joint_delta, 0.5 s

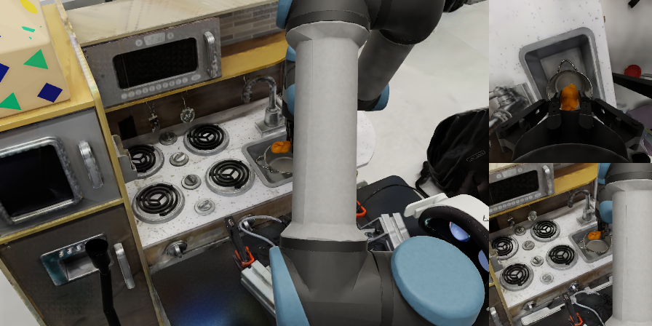R joints -207 -39 99 -149 -89 78, 623 -161 49, 0 1 -100, -97 26 0, 34. Camera -175 344 923, 64 -29 -71, -41 -91 0

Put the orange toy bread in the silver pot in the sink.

R502561483452495502466
